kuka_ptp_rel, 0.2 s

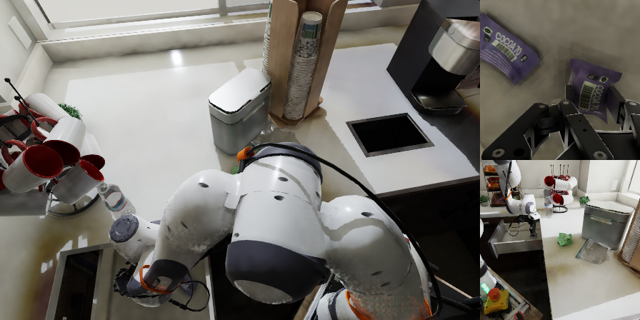R joints 18 33 3 -120 -3 156 79, 541 216 -119, 3 2 -100, 82 57 3, 40. Camera 183 229 789, 36 -47 -81, -81 -59 -1

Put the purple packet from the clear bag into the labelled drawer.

PTP_REL {A1 0.20, A2 1.53, A3 -0.24, A4 0.62, A5 0.10, A6 0.93, A7 -0.10}
GRIP(40.1)
